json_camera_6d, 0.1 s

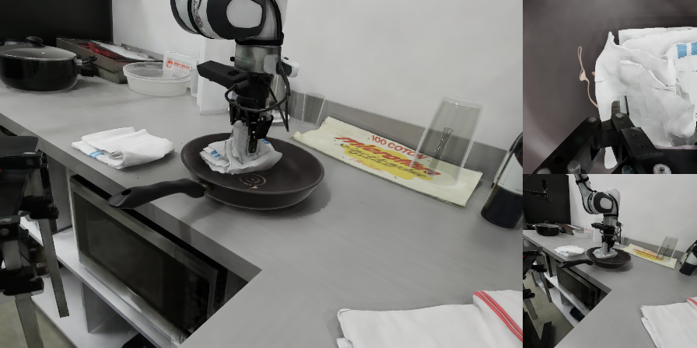R -36 -63 744, -14 89 43, -59 -43 69, 42. Camera 343, 14 -89 -43
{"arm": {"position": [-0.036, -0.063, 0.744], "rotation": [-0.795, 0.158, -0.585, -0.589, -0.428, 0.685], "gripper": 0.042}}

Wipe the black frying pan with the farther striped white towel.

{"arm": {"position": [-0.038, -0.059, 0.746], "rotation": [-0.794, 0.153, -0.589, -0.591, -0.426, 0.685], "gripper": 0.002}}
